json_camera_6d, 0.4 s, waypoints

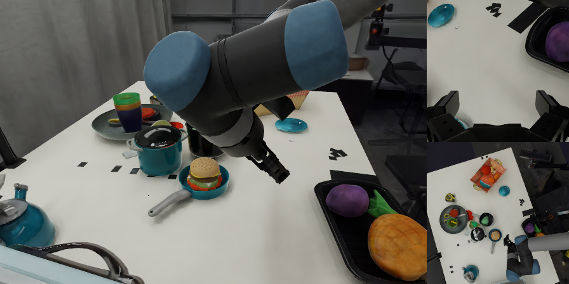R 93 30 519, 46 37 81, 54 61 -58, 85. Camera 403, -1 -87 -49
{"arm": {"position": [0.093, 0.030, 0.519], "rotation": [0.706, -0.704, -0.075, 0.541, 0.605, -0.584], "gripper": 0.085}}

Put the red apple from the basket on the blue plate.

{"arm": {"position": [0.047, -0.078, 0.694], "rotation": [0.861, -0.452, -0.235, 0.228, 0.754, -0.615], "gripper": 0.085}}
